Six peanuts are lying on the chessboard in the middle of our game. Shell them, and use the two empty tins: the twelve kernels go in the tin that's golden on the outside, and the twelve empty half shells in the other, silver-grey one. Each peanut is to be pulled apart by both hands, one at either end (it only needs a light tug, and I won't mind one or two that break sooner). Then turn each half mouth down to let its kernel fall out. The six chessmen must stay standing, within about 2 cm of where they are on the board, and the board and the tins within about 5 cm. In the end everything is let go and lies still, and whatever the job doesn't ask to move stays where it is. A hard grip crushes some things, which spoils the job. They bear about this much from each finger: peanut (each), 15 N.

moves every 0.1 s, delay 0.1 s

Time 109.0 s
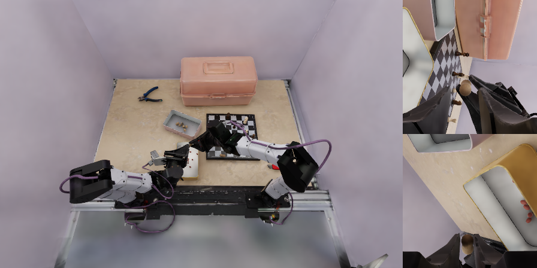C562 R493713350438568539543571444014 L487711345512520597506402519032

hold
hold
hold
hold
hold
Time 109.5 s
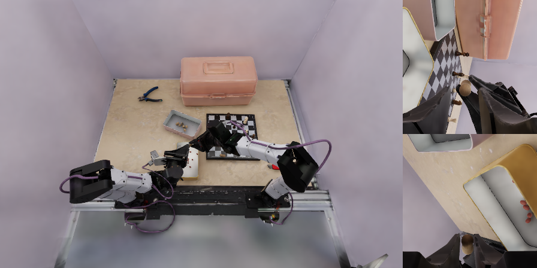C562 R493713350438568538544571445014 L487711345512520597507402519032

hold
L500500500500500500495
L500500500500500500495
L500500500500500500494
L500501500500500500494
L500500500500500500494
L500500500500500500494
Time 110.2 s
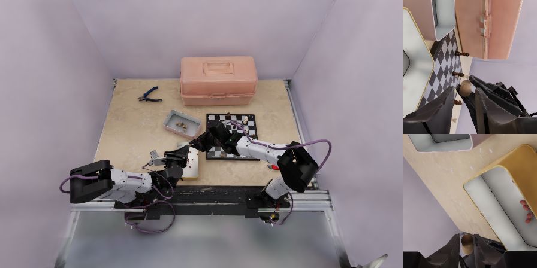C562 R493713350438568538544571445014 L487711345512520597506402519022

L500500500500500500494
L500500500500500500494
L500500500500500500494
L500500500500500500494
L500500500500500500495
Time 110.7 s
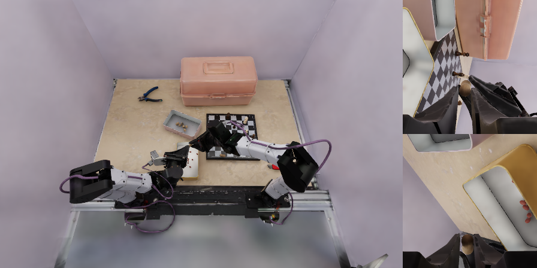C562 R493713350438569538544571445014 L487711345512520597506402519014

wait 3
R502501502499501500500 L500500499500500500507
R503501504499502500500 L499500499
R508501509499504500500 L498500498
R512501514499505500500 L496499498
R517501520499507500500 L495499497
R520501525500509500500 L495499496
R522501527500510500500 L496500496500500502500
